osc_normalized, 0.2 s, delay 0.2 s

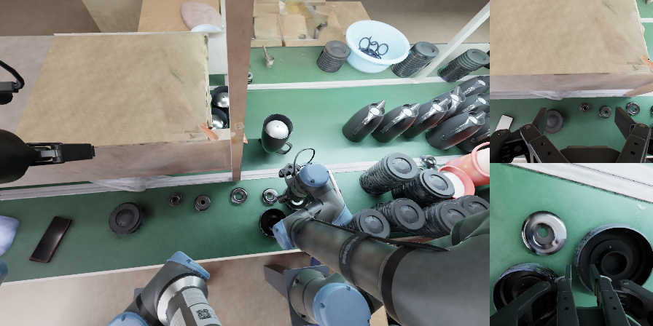R 339 -251 61, 0 1 -100, 26 -97 -1, 26. L 371 305 531, 49 -1 -87, -1 -100 0, 87. Camera 162 -2 896, 40 -9 -91, -10 -99 5

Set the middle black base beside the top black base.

[0.001, 0.001, -0.051, 0.000, 0.000, 0.000, 0.40, 0.000, 0.000, 0.000, 0.000, 0.000, 0.000, -0.99]
